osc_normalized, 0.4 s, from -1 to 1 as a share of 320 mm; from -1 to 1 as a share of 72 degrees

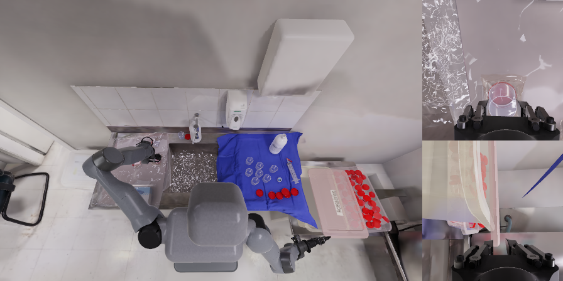R -29 -873 216, 27 -96 -4, -1 -4 100, 23. L 488 370 382, 17 -2 -99, 9 100 -1, 47. Camera -20 -11 1637, 47 -2 -88, 0 -100 2

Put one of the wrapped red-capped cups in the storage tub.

[-0.004, 0.016, 0.002, 0.000, 0.000, 0.000, 0.49, 0.000, 0.000, 0.000, 0.000, 0.000, 0.000, 0.03]
